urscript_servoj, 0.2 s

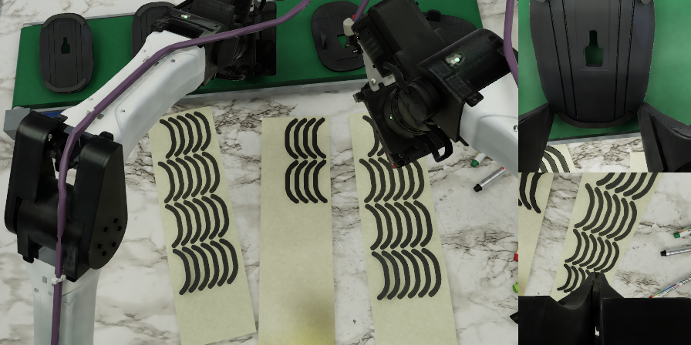R joints 34 105 94 -60 4 7, 325 -94 140, 30 14 -94, 43 -90 1, 0. L joints -21 129 104 -30 -12 -18, 517 132 49, 60 -1 -80, -1 -100 0, 80. Camera 4 0 852, 38 10 -92, 4 -99 -9
servoj([0.5990, 1.8371, 1.6407, -1.0531, 0.0645, 0.1291]) # right
rq_move(255) # right
servoj([-0.3720, 2.2516, 1.8127, -0.5192, -0.2055, -0.3119]) # left
rq_move(22) # left

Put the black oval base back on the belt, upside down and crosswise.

servoj([-0.3723, 2.2600, 1.8070, -0.5153, -0.2096, -0.3148]) # left
rq_move(51) # left
